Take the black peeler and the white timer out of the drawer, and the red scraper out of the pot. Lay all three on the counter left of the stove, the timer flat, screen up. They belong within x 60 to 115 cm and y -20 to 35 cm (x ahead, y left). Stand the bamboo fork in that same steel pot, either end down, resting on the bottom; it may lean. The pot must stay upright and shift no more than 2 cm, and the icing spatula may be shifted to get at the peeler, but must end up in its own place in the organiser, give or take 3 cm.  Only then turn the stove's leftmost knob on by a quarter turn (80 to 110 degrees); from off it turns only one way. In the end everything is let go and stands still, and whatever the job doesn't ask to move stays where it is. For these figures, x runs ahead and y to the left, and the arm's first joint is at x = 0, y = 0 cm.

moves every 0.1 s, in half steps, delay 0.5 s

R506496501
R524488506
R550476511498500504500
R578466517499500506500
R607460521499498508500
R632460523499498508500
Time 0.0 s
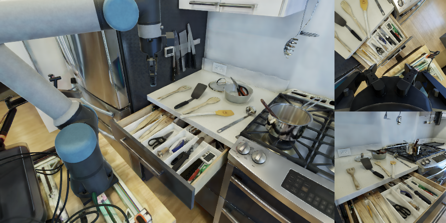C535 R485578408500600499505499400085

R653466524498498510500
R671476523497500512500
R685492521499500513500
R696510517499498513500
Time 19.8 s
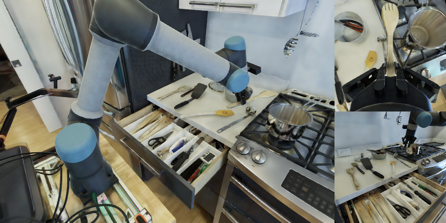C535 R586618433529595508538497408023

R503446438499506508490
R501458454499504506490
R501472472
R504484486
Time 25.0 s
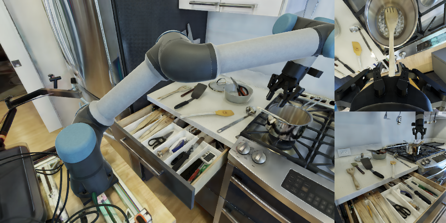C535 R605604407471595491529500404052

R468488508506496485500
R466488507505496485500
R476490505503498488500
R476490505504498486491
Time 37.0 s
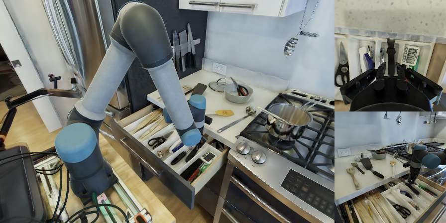C535 R531682423502600504577501436031

R498492495
R498494495
R500492496500502500500
R499492497
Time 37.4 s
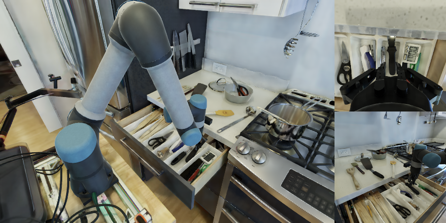C535 R530682422499600504576503435031

R497492497501502503500
R497492497
R497492497501502503500
R499492497
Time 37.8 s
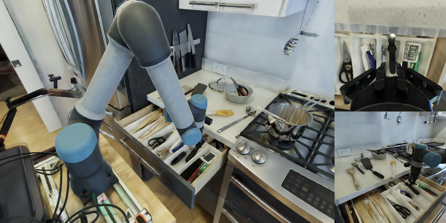C535 R529681421497600504575505434031

R500494496499502502500
R502494496500502500483
R501494498500502500483
R503494499500500500485
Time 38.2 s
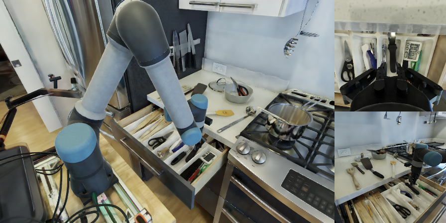C535 R528681421496600504574506433031

R503494499
R503494499
R502496501
hold
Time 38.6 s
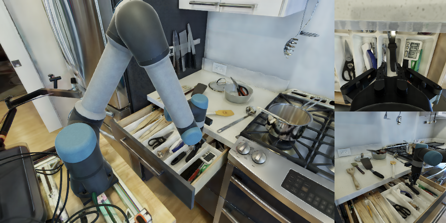C535 R527680421495600504574507433022

hold
hold
R484508482502500505500
R443528440504498521500
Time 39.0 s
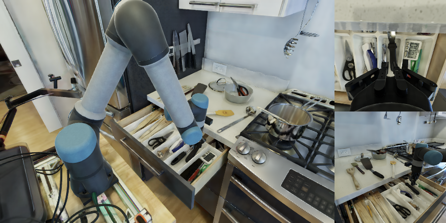C535 R528680420495600504574507433014

R392544398511496540500
R354544385517494551500
R351530408523496547500
R389514444519498532500
R447504477511500516500
R486500496
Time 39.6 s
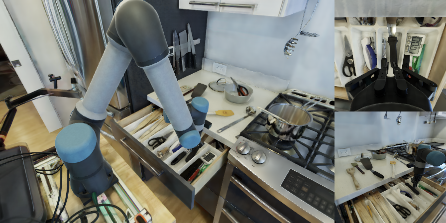C535 R521683414487599506573514433014

hold
hold
hold
hold
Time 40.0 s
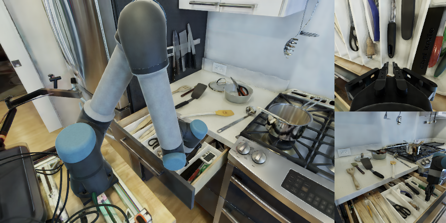C535 R498688399461591517568541438014

R495512502
R492522503
R489526504
R491524505
R493522506
R496520505
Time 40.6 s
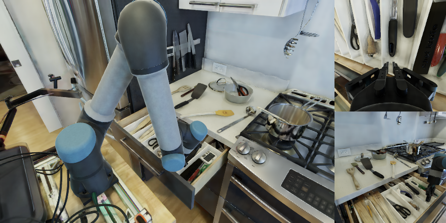C535 R498688399461590517567541438014

R498516504
R503510503
R504506506
R506502507
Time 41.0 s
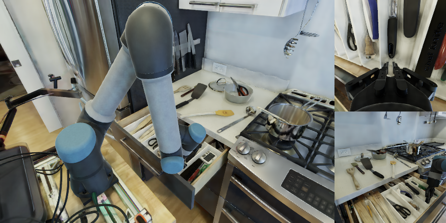C535 R497691399461590517568541439014

R505504509
R507504505497500497500
R508504501495498491500
R508502497490498487500
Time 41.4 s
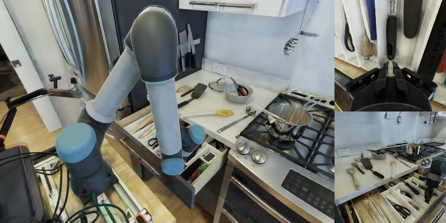C535 R497693400461590517568541439014

R508502497490498487500
R506500496489498486500
R506500496491498485500
R506500496491498485500
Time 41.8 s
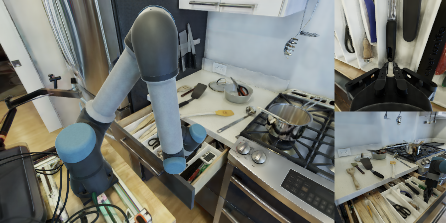C535 R499694401462591516568539438014

R508500497491498485500
R503500497493500490500
hold
hold
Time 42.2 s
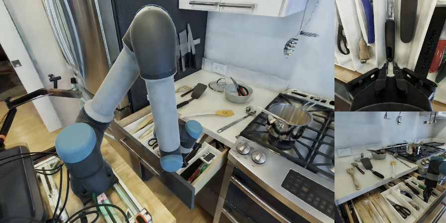C535 R500694400470595510572529437014

hold
R496502500502498501514
R495500502503496499514
R497500503503496499513
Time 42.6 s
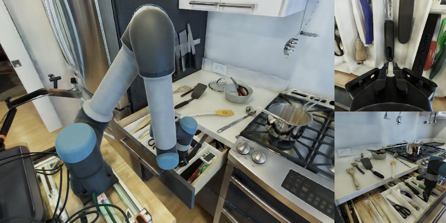C535 R502694400478597505574521436014

hold
hold
hold
R501502503
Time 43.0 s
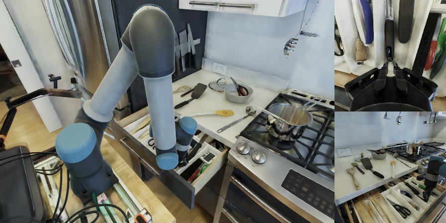C535 R501694400478597506575521437021

R505502504
R507502505
R507500505499500497500
R507502505
R505502502497500497500
R504502500492500492500
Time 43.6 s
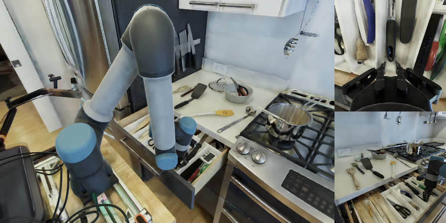C535 R501694400478597506576521438028

R505502498490500489500
R503502497491500490500
R502502496492500492500
R500502496491500491500
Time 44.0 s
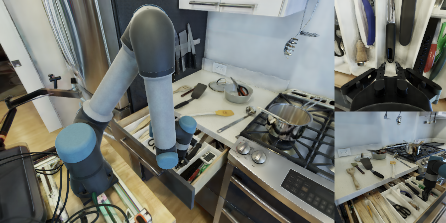C535 R502694401479598506576520438028

R500504496491502491500
R500504496491502490500
R502504495491500490500
R502502496491500490500
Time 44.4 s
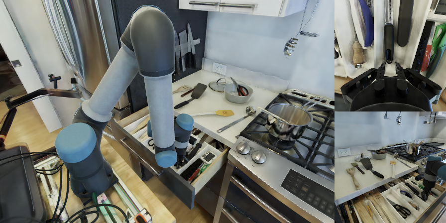C535 R504694401486599501577511437028

R502502496491500491500
R500502496490500489500
R500504496491500491500
R497502497495500496500
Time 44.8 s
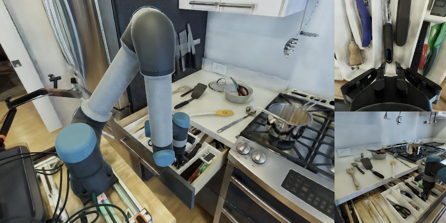C535 R504694400492600496577503436028

R496502498
hold
hold
hold
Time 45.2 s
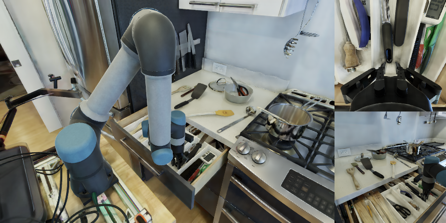C535 R505694400499599490577494437028

R502502501502498501500
R501502503506496501500
R502502505508496501500
R502502505510496502500
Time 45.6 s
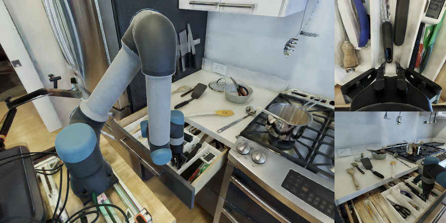C535 R505694399500599489577493437028

R502502505509496504500
R502500505509494504500
R505500509507496505500
R510500513507498505500
R514500517505500504500
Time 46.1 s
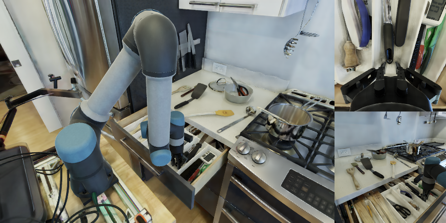C535 R505694400500600492578495438028

R518498519505500504500
R520498520505500504500
R521496518505500504500
R514496513
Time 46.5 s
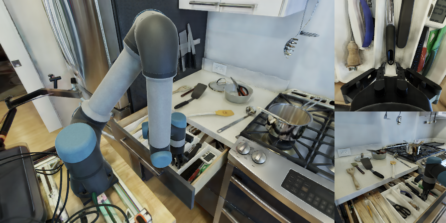C535 R505695402496600498580502440028

R510496507
R505498502
R505498502
R505498502
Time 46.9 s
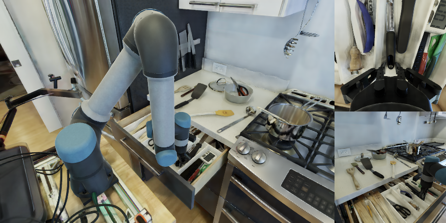C535 R507695404493600500580506440028

R504498502502500501482
R502498501502500501482
R502498501500500500484
R502498501500500500485
R500498500500500500485
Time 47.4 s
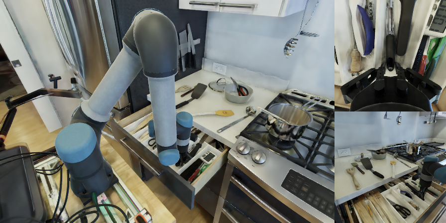C535 R508695405492600501580507440028

R500500500500500500485
R499488497
R497476497501500498490
R497476497
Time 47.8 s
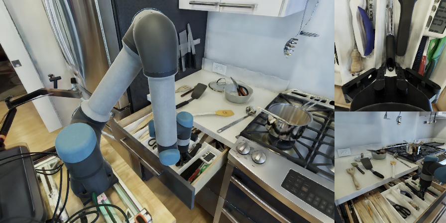C535 R509695406492600501580507440025

R495480496504500495490
R494480493508500492490
R491476491511500490490
R491476491511500490490
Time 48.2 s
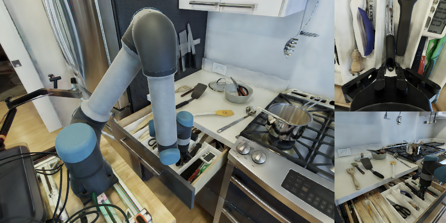C535 R509693406492600501580507440025

R493484495507500494490
R497494497
hold
hold
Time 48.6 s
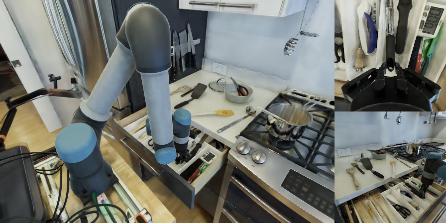C535 R508689405496600505580506441025

hold
hold
R498490499501502498490
R501464498503504497490
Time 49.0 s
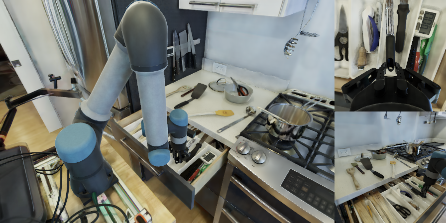C535 R508687404500600508580505441025

R503426497509506495490
R502398495511506494490
R494384493512508492490
R485386494512508492490
R481398494512508492490
R480420496511506494490
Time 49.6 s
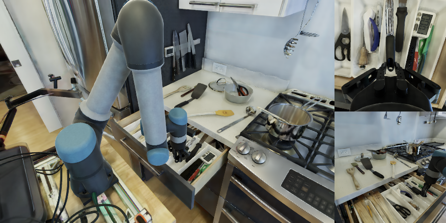C535 R508683404501600510580505440025

R484450497507504494490
R490480498
R496496500
hold
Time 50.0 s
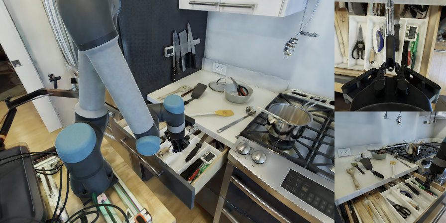C535 R507663403506598517577506436025

hold
hold
hold
R507500505
